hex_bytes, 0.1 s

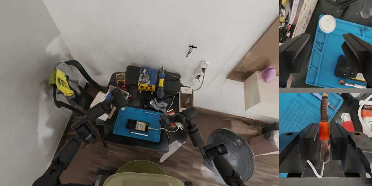R 188 1200 395, -14 95 28, 91 1 42, 15. L -128 1130 479, -1 99 17, 100 0 3, 46. Camera 1257, 1 89 46, 100 -1 0

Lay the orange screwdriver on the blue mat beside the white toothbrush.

80979981682D7DF7A4DC8800800800800800800660
